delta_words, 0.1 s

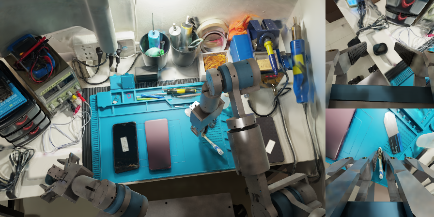R 123 963 372, 4 100 6, 77 -7 63, 12. L -319 933 232, -57 76 31, 48 0 88, 74. Camera 1000, 0 90 43, 100 0 0

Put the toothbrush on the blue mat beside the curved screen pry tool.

R left 2 down 8 close 12 L right 0 open 2
